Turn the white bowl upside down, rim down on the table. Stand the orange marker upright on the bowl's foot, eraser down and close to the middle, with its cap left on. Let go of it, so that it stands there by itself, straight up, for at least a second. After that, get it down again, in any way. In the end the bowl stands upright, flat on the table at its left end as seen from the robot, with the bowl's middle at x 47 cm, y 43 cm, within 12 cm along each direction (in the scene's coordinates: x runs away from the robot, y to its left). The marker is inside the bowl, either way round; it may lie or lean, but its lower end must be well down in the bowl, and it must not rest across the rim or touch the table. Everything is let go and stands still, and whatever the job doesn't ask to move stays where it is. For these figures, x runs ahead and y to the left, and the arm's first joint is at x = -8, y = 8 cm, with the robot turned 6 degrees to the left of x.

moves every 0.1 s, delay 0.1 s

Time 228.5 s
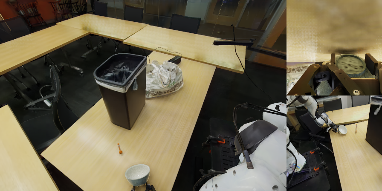C545 R495707298479552583403501475055e584587280

R497499500
hold
hold
hold
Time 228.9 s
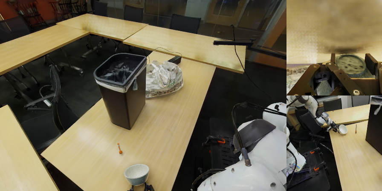C545 R494707298481553582403499478055e584587281

R502500499
hold
hold
R501498501
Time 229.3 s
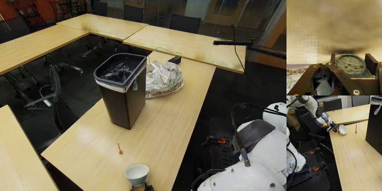C545 R494708298481553582403500477055e584588280

R501498501
R501498501
R501498501501500500530
R501498501501500500530
R501498501501500500530
R500499500500499500522
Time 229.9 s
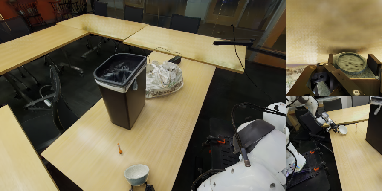C545 R494707298481553583402500478066e584588280

R500500499500499500514
R500501499500499499505
R500500499
R500500500
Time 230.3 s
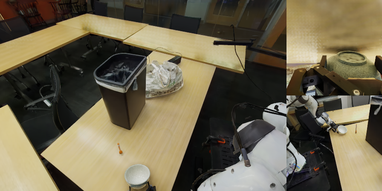C545 R494707298481553583402500478084e584588280

hold
hold
hold
hold
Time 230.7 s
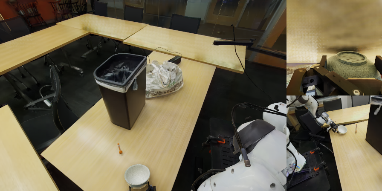C545 R494707298481553583403500478084e584588280

hold
R502500492
R504500483
R505500475
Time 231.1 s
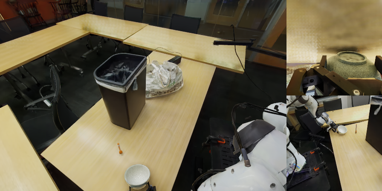C545 R494707298481553583403501477084e584588280

R506499470
R507497468
R507496467
R508482463
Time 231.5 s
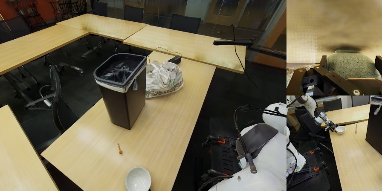C545 R496706289479553582403501475084e585587278

R509468460499502501500
R505454472497502500500
R502442486495501498500
R494453511493501497500
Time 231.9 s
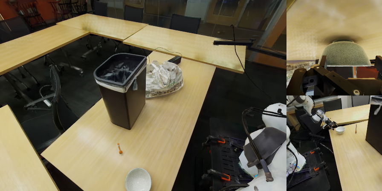C545 R497697279478553582403499475084e588585275

R490469530493501497500
R488486542493501497500
R485500545492500497494
R482506544493498498494
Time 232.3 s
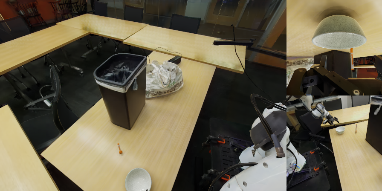C545 R492685285480557580403500475083e590576281

R480506542493498499500
R485504530494498499500
R484502529495497499500
R482501530494497500500
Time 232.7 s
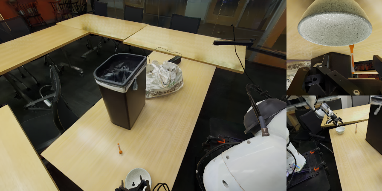C545 R486686298481562576403501475078e587574287

R479501535494497500500
R483502530495497500500
R482502532495497500494
R481502532495497500494
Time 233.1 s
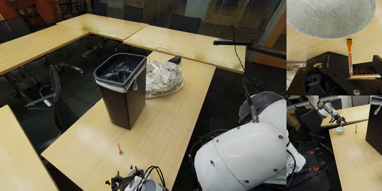C545 R480686308481565574404501474077e585574292

R478502535494497499495
R482501528495498500500
R480504530495498500500
R479508531496498500500
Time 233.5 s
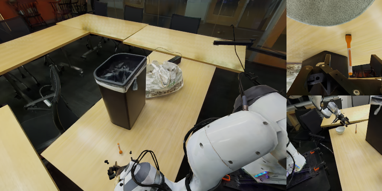C545 R475686318481568571404501472071e583574297

R478512533496498500500
R481512527497499501500
R482517524497499501500
R484519519
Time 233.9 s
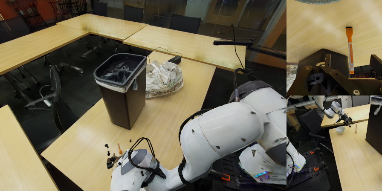C545 R471686328481570569404502472071e581574302

R485520516
R486519514
R486517512
R486515510
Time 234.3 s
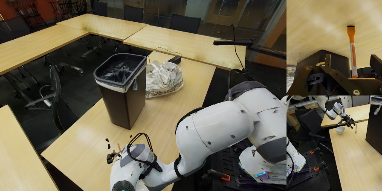C545 R469690334481571568404502472071e579576304

R487513509
R487512508
R488512508
R488512508
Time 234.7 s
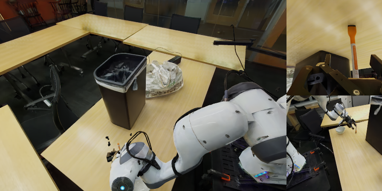C545 R468692336481571568404502472071e578578305

R489511506
R489510504
R490509502
R490508501
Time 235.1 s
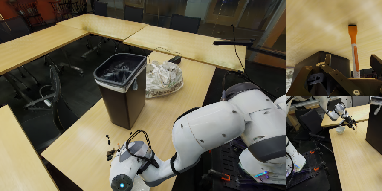C545 R468693338481571568404502472071e577579306

R491507500
R491507500
R492507501
R494505501
